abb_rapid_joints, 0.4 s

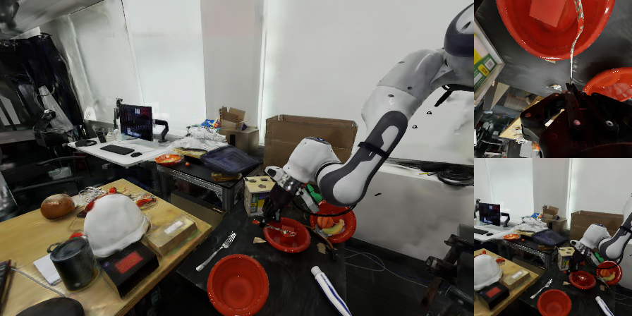R joints -28 61 29 -109 -54 177 -15, 632 126 121, 28 31 -91, -76 64 -2, 4. Camera 323 524 565, 70 -62 -36, -66 -75 1
MoveAbsJ [-28.3,61.1,28.7,-108.6,-53.6,177.4,-14.6], vmax, fine, tool0;
g_MoveTo 3.6;

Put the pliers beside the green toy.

MoveAbsJ [-33.4,53.0,33.9,-116.2,-51.3,171.9,-14.9], vmax, fine, tool0;
g_MoveTo 0.0;
